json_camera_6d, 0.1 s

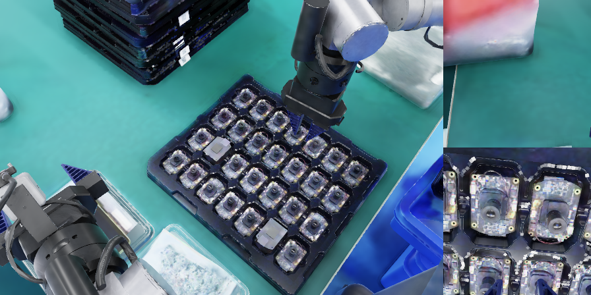R 168 -29 748, 0 51 86, 82 49 -29, 26. L -288 62 554, -64 -47 60, 75 -57 35, 103. Camera 701, 0 -51 -86
{"right": {"position": [0.168, -0.029, 0.748], "rotation": [0.570, -0.706, 0.421, 0.822, 0.490, -0.291], "gripper": 0.026}, "left": {"position": [-0.288, 0.062, 0.554], "rotation": [-0.177, -0.675, -0.716, 0.746, -0.566, 0.350], "gripper": 0.103}}

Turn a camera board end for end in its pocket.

{"right": {"position": [0.203, -0.036, 0.754], "rotation": [0.648, -0.655, 0.389, 0.762, 0.556, -0.333], "gripper": 0.027}, "left": {"position": [-0.288, 0.062, 0.554], "rotation": [-0.177, -0.675, -0.716, 0.746, -0.566, 0.350], "gripper": 0.103}}
